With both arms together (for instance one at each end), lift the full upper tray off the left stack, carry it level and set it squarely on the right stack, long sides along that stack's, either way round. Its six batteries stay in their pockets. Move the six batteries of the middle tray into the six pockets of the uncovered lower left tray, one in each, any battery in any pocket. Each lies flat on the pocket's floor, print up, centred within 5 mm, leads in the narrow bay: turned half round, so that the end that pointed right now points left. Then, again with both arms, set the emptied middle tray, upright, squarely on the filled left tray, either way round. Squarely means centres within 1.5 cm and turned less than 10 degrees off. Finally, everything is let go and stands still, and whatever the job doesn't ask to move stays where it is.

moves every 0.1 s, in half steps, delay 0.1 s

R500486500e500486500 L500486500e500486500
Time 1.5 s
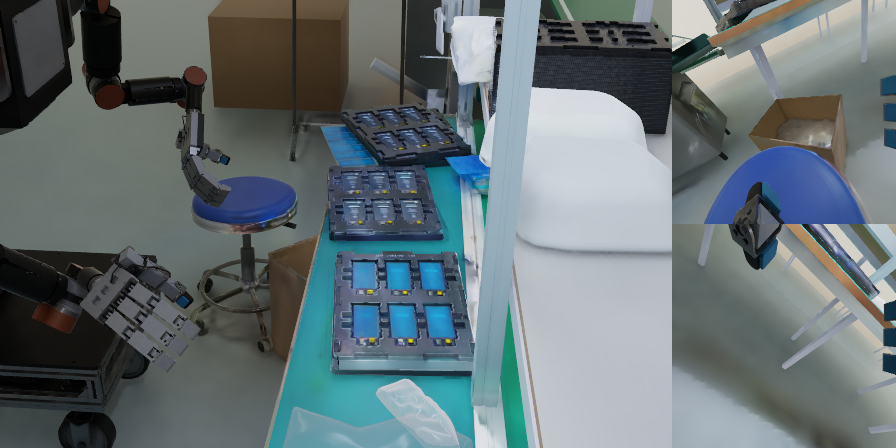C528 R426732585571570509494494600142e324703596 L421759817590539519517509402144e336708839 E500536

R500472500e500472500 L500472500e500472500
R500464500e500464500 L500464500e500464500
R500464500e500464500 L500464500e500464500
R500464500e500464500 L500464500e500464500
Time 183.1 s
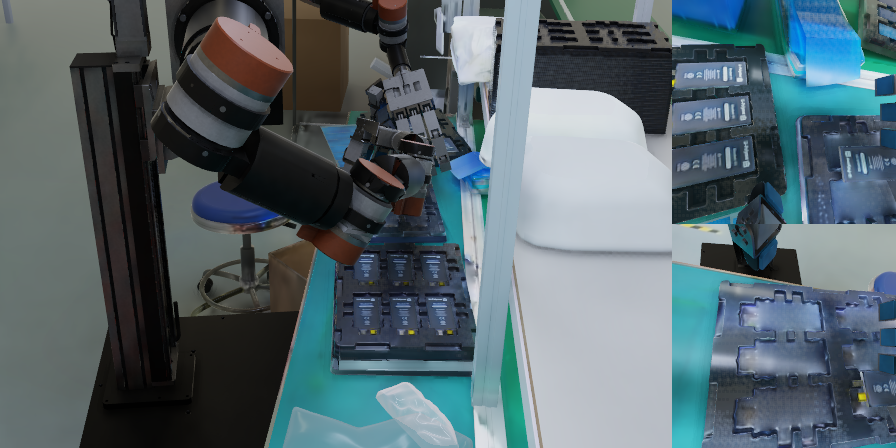C528 R511699661469592477454464419137e513649549 L540704720525594525558506418139e485630804 E500535

R455502466 L449502467
R451502463 L445502467
R451502461 L443500467
R453502462 L445500465
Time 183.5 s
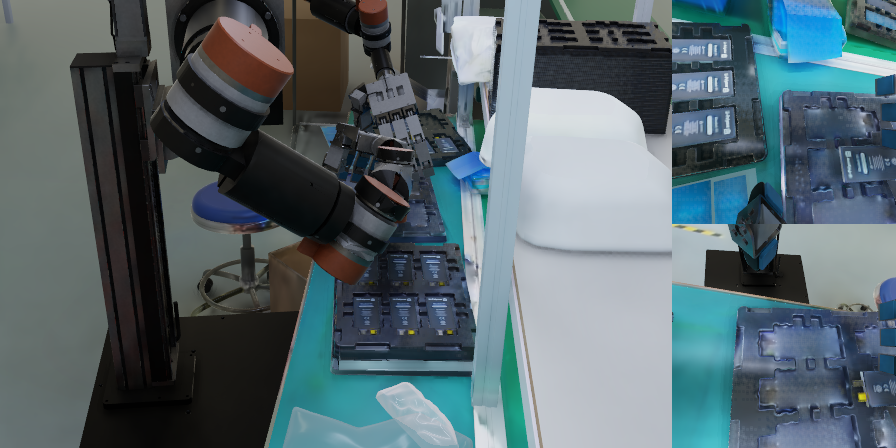C528 R501699654469592477454464419137e514651539 L529704713525594525558506419140e483629806 E500535

R455502466 L447502467
R457502468 L449502469
R464502473 L456500472e518476496
R470504475 L462500477e525472494
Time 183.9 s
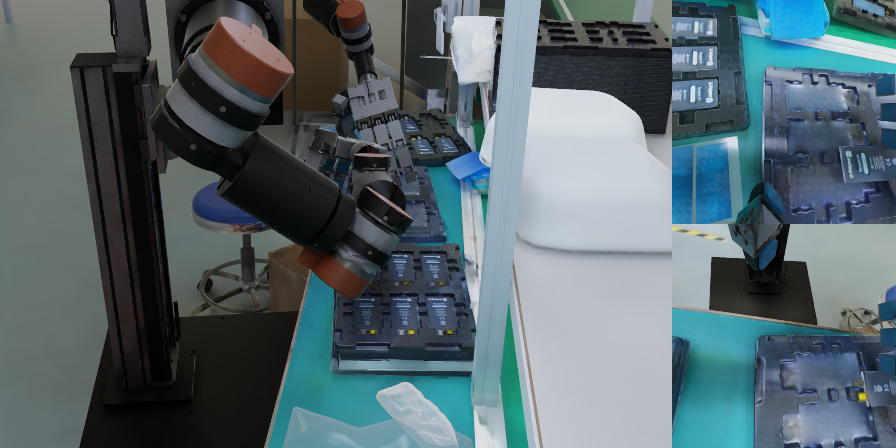C528 R491699647469592477454464419138e514652531 L519704706525594525558506419140e483627806 E500535

R480502482 L473500486
R487502489 L481500490
R496506496 L490504495
R500510498 L496510498
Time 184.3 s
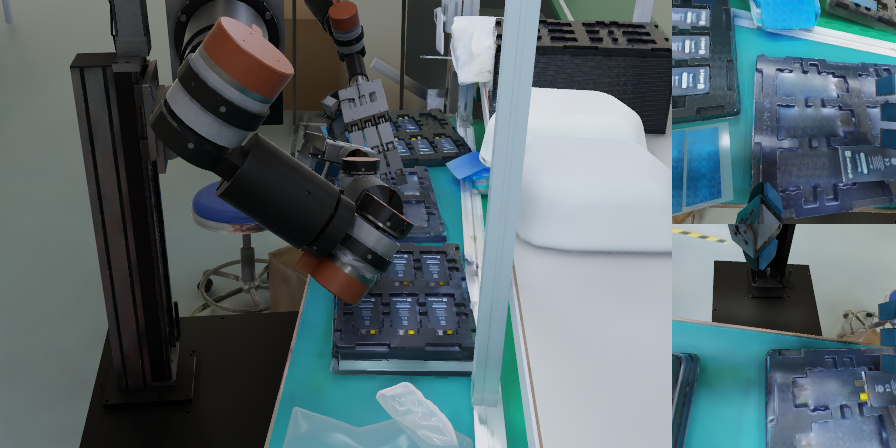C528 R486700644469592477454464419138e514653528 L515704704525594525557506418140e487624805 E500535

R502510500 L496510500
R502508500 L496508500
R494504499 L506504501
R486500501 L516500501e511494493
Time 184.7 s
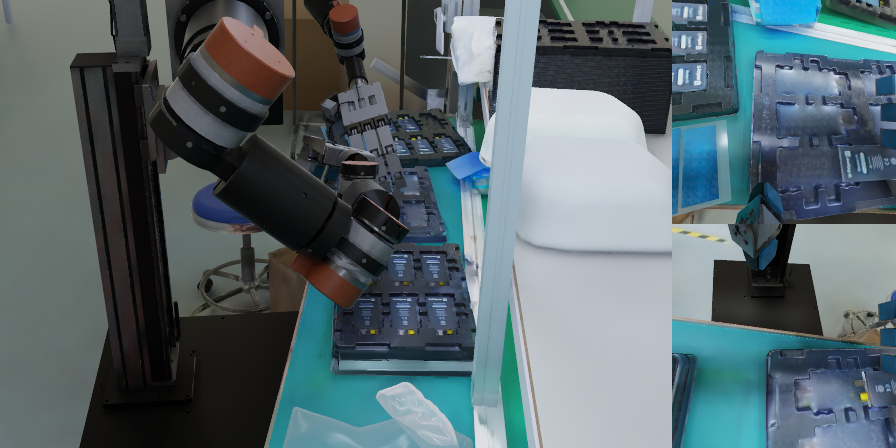C528 R486701644469592477454464419138e513654528 L514706703525594525557506418140e486625805 E500535

R489492493 L512494499e512486495
R495484486 L506490501
R502482460500500502500 L504486502
R505482438 L504480502
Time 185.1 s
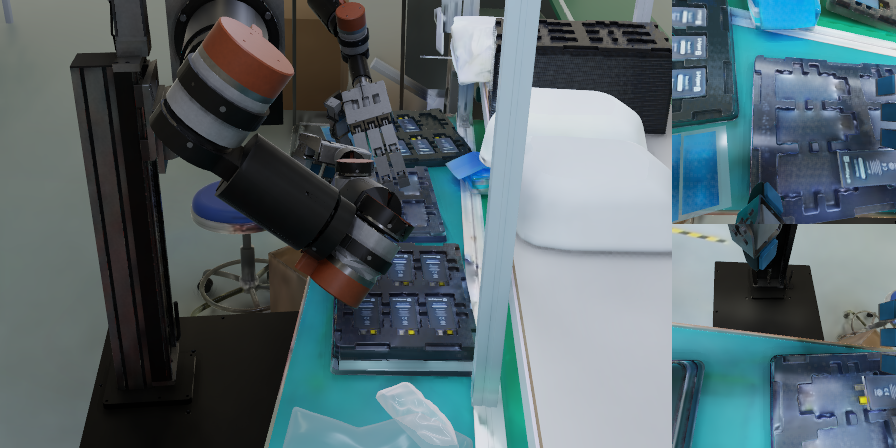C528 R484699641469592477454464419138e514653524 L516704703524594524557507418140e488623804 E500535

R510486413502500504500 L504480500500502500500
R513490395503500506500 L504482500500506500500
R515496399501502506500 L504492482494516503493
R514498411502504504500 L503502464489526505493
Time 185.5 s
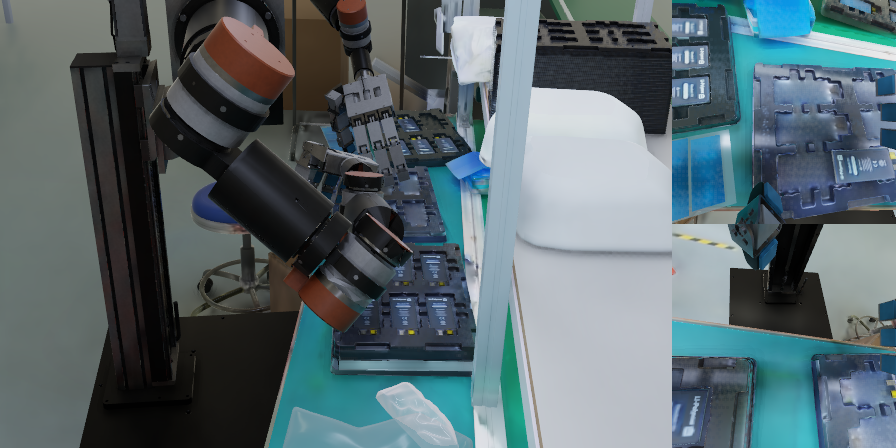C528 R486696622466592478456464418138e511652507 L517701703525594523553506416139e489622803 E500535

R510498437 L502510438485540509489
R506500458 L501514420481550512492
R502500480e477508484 L501514422483546512491
R500500496e484512499 L498514430485542511495
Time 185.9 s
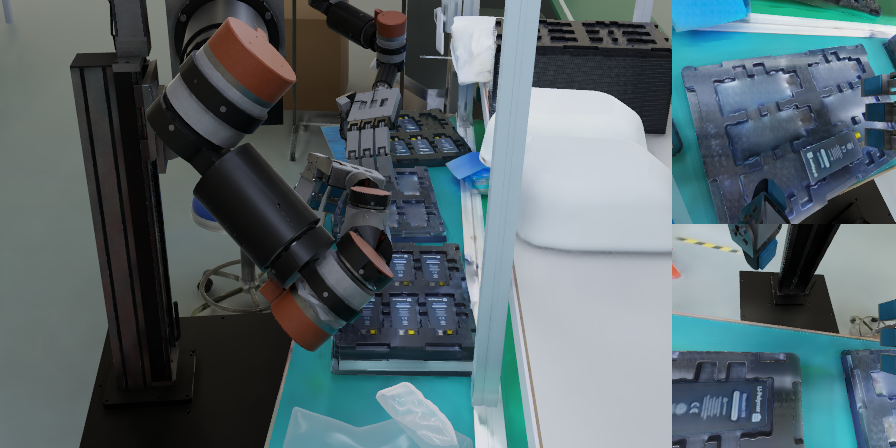C528 R487696610465591479455464418138e505651494 L517703690522597504524499403120e496634788 E500535

L499508448487530507495
L499504464491518505500
L502502482498508502500
L501498492
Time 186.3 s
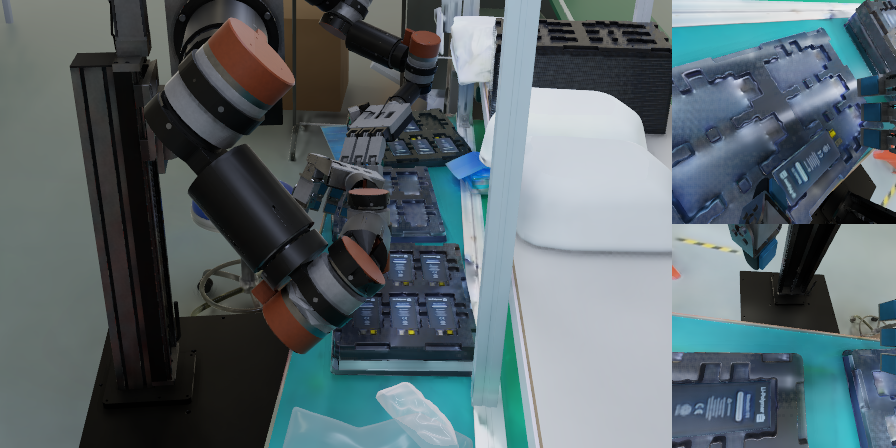C528 R487696610465591479454464419138e502653493 L517705680517598493504492400114e503640768 E500535

hold
hold
hold
L500508504
L501516508498498500500
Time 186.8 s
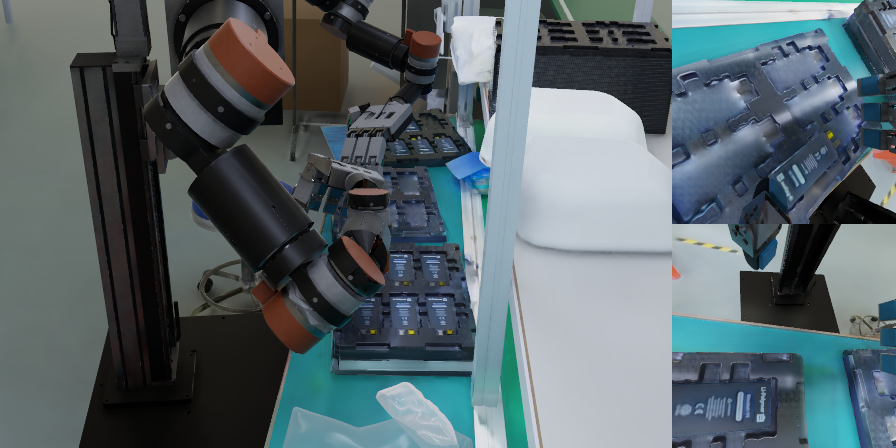C528 R487696610465591479454464419138e502653493 L517705680518598493504492400114e503640768 E500535

L501516508
L499516508500496500500
L500518504
L500518502
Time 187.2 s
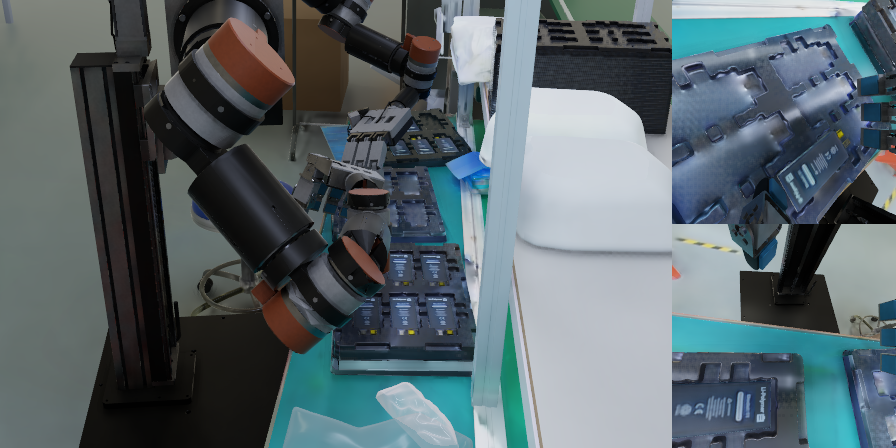C528 R487696610465591479454464419138e502653493 L517709682518598493506492401114e502641768 E500535

L500510500500500500484
L500504498500500500484
L500502500500500500488
L500502500500500500485
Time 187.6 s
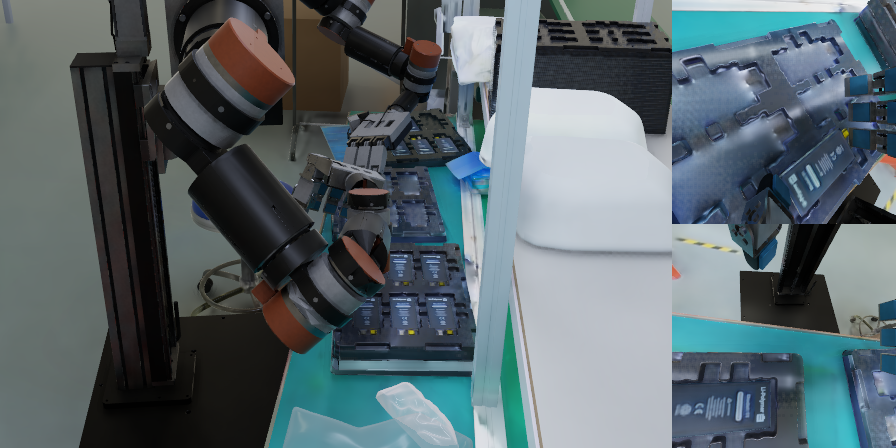C528 R487696610465591479454464419138e502653493 L517711682518598493506492401089e502642767 E500535

hold
hold
L500494500
L500488500
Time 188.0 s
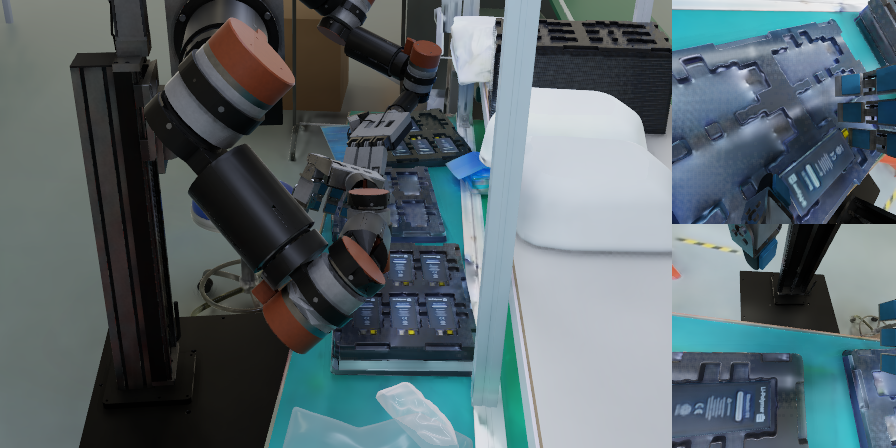C528 R487696610465591479454464419138e502653493 L517711682518598493506492401081e502642767 E500535

L500476500
L500468500
L500482502
L500496502
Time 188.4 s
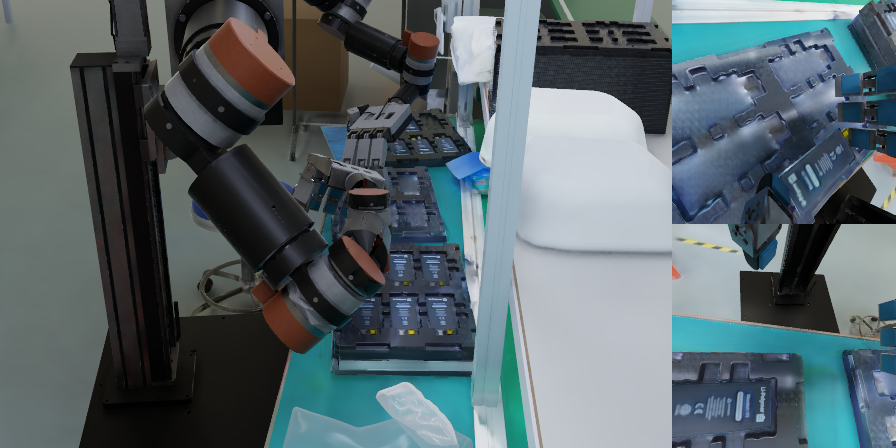C528 R487696610465591479454464419138e502653493 L517706682518598493506492401081e502640770 E500535

hold
hold
L505496492500494500500
L507492485500486500500
L513490471498470500500
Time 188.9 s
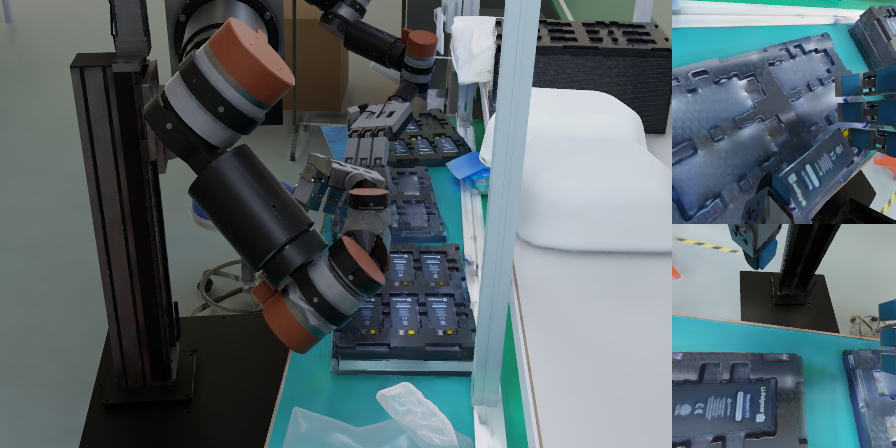C528 R487696610465591479454464419138e502653493 L518705680518598494510492401081e501640772 E500535

L520488460496456500500
L526490454496444502500
L530490450496434502500
L532490459496432500500
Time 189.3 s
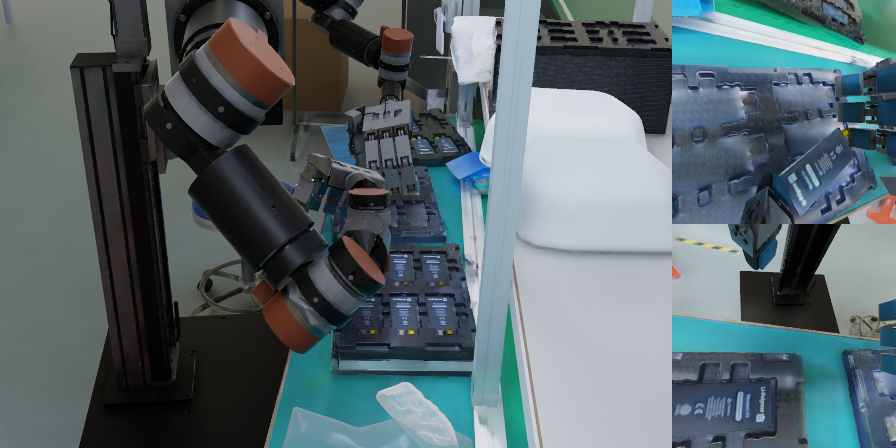C528 R487696610465591479454464419138e502653493 L524702671520598498546489412081e496643780 E500535

L529488466496434500500
L526488480496432500500
L523490490496432500500
L519492510498432500500
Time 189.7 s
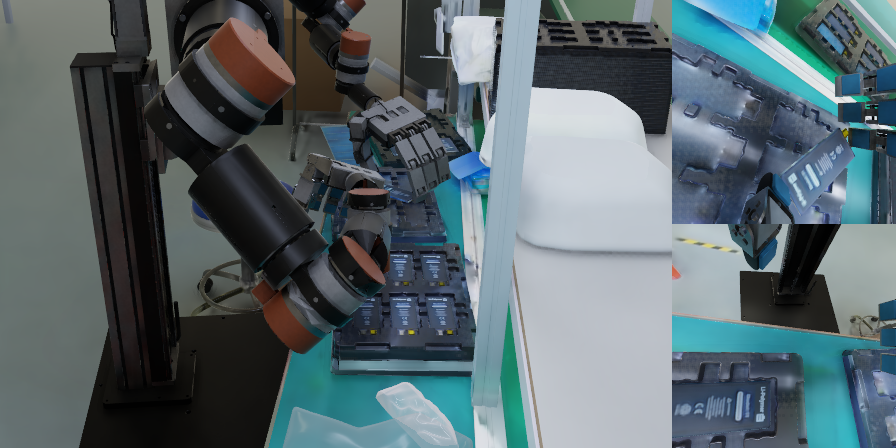C528 R487696610465591479454464419138e502653493 L532700666520598507584486448081e490648781 E500536

L516490523498432500500
L518492544496432502500
L523496560496430502500
L527500583498430502500e456540450
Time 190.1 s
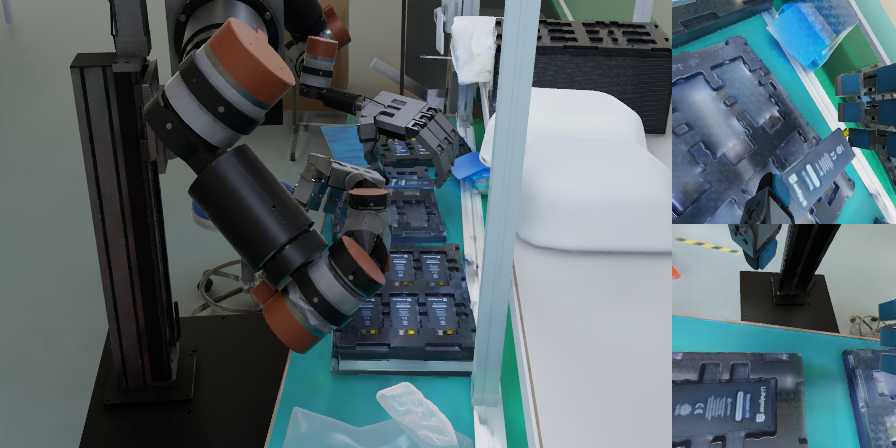C528 R487696610465591479454464419138e502653493 L538698674515598515599485498081e478662772 E500536

L528500599498432502500e474524458
L526500621500434500500
L520506636500432502500
L514510646500434502500
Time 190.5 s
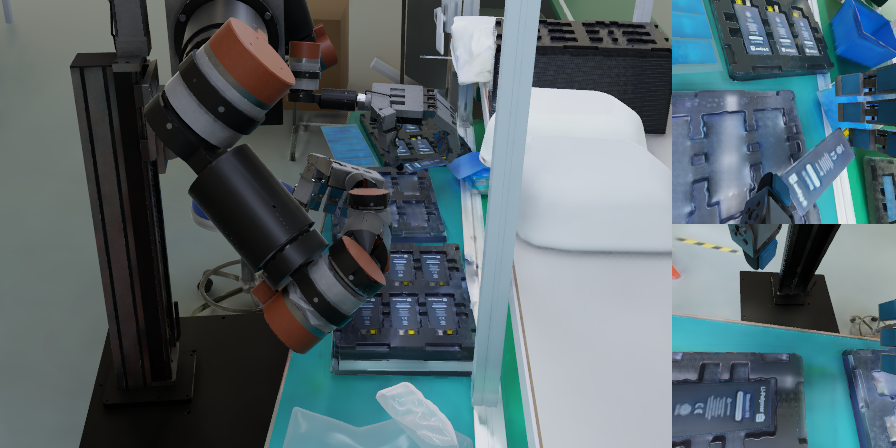C528 R487696610465591479454464419138e502653493 L544698698505598520586486549081e470668764 E500536

L509512651498438502500e505496514
L511514657498440502500e524486528
L518510658500444502500
L522514659500442502500
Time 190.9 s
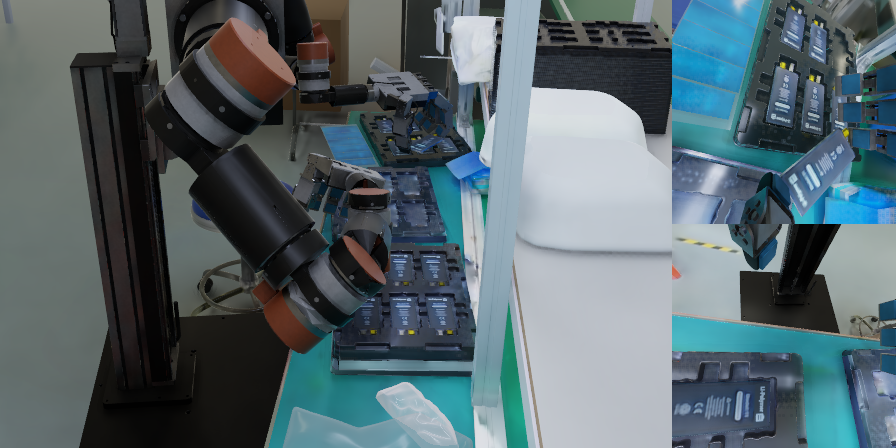C528 R487696610465591479455464418138e503653494 L547701732494598518554488583081e470668766 E500536

L524516659500440502500
L529516651498438502500e545478510
L534516643496436502500e558472499
L536510618498442502500
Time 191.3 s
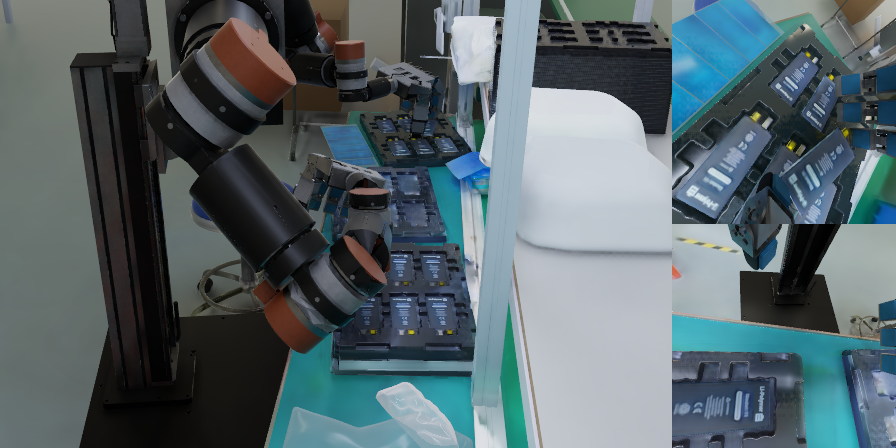C528 R487696610465591479455464418138e503653494 L552705765485598512512490599081e476665768 E500536

L532512593498448502500
L523508558498464500500
L515504533498476500500
L509502515498490500500
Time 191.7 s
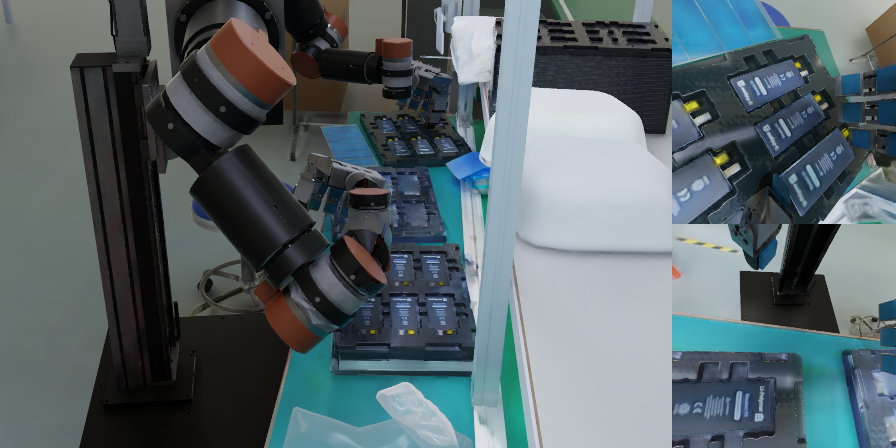C528 R487696610465591479455464418138e503653494 L558707783481598505479491597081e485660762 E500535

L502500504
hold
hold
hold
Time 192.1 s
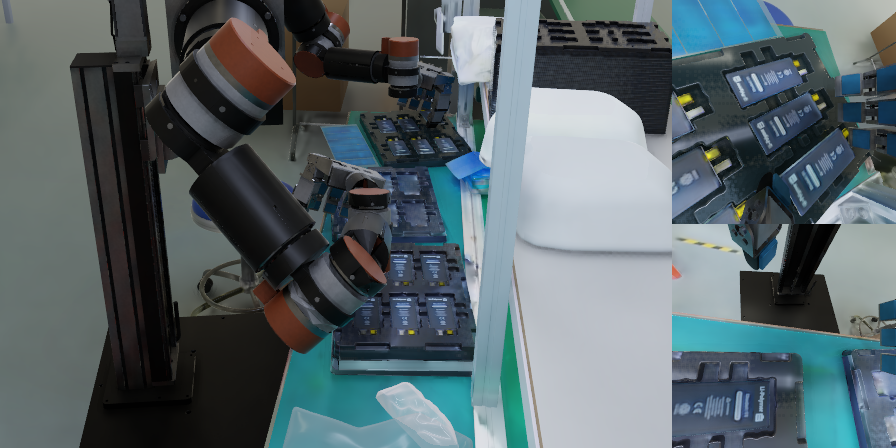C528 R487696610465591479455464418138e503653494 L559707784482598504477492597081e487660761 E500535

L500504502
L500508502500498502500
L498510502
L500508500
L500504500
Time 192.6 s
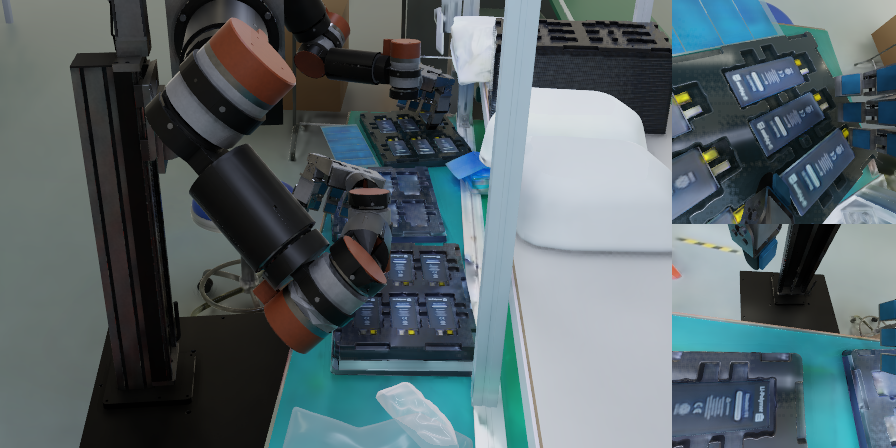C528 R487696610465591479455464418138e503653494 L558709784481598503476492597081e487659761 E500535

L500502500
L500502500500500498520
L500500500500500498520
L500500500500500500507
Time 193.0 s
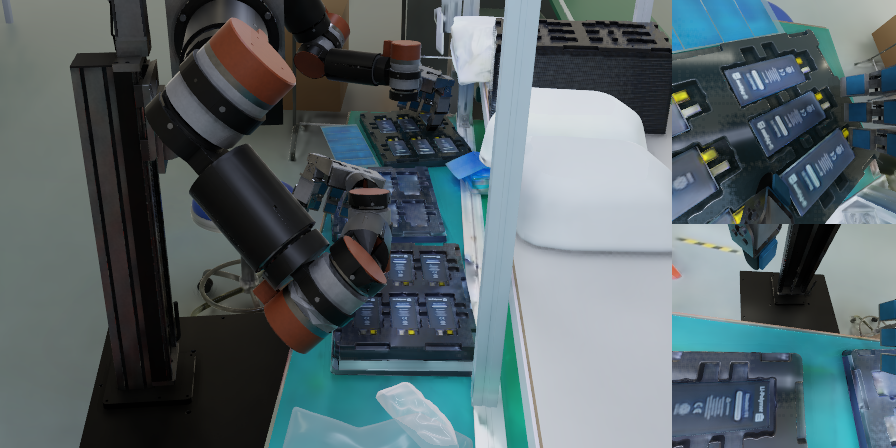C528 R487696610465591479455464418138e503653494 L558709784481598503476492597090e487660760 E500535

hold
hold
hold
L500498500500500500514
